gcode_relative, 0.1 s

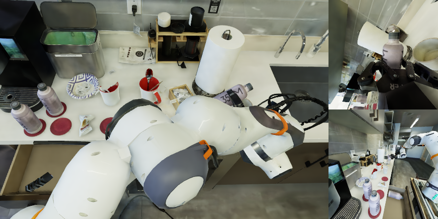R 559 -499 365, 96 27 -13, 2 -49 -87, 64. Camera 13 -203 1047, 56 -3 -82, 2 -100 5

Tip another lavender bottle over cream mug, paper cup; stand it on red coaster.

G91 G1 X-5.6 Y18.7 Z6.7 A-5.5 B-2.3 C1.1 S24.2
